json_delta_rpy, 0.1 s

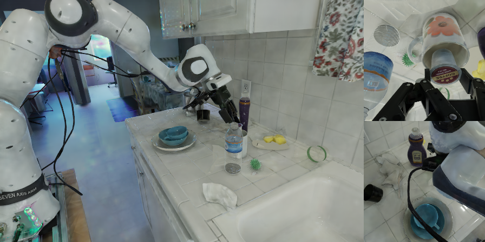R 732 -152 137, 25 -42 -87, 84 54 -2, 50. Camera 165 -685 482, 47 80 -38, 85 -53 -7

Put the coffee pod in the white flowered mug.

{"arm": {"position": {"x": 0.1, "y": 0.0, "z": -3.2}, "grip": 0.11}}
